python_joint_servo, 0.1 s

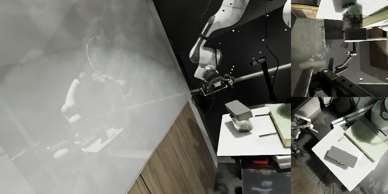R joints -77 45 42 -110 12 82 -141, 364 -110 191, -36 89 -28, -93 -36 4, 88. Camera 214 601 445, 63 -75 -18, -74 -52 -43
arm.servo_j([-1.343, 0.791, 0.730, -1.914, 0.213, 1.439, -2.468])
arm.gripper.move(0.088)

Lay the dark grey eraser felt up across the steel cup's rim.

arm.servo_j([-1.350, 0.781, 0.737, -1.909, 0.224, 1.403, -2.464])
